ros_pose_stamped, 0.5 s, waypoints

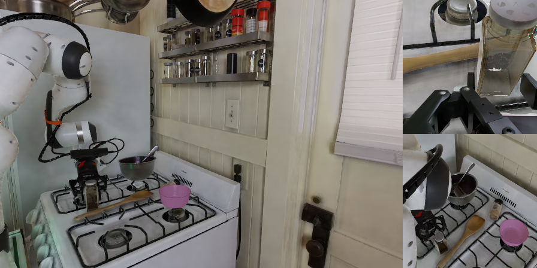R 302 246 54, -14 -80 -58, -99 17 1, 53. Camera 77 -646 463, 64 75 -18, 76 -64 2
pose: {position: {x: 0.3025, y: 0.2458, z: 0.0539}, orientation: {x: 0.576, y: -0.678, z: 0.294, w: 0.351}}
gripper: {position: 0.0527}

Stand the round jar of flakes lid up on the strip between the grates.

pose: {position: {x: 0.3058, y: 0.2613, z: 0.0858}, orientation: {x: 0.576, y: -0.692, z: 0.278, w: 0.336}}
gripper: {position: 0.0534}
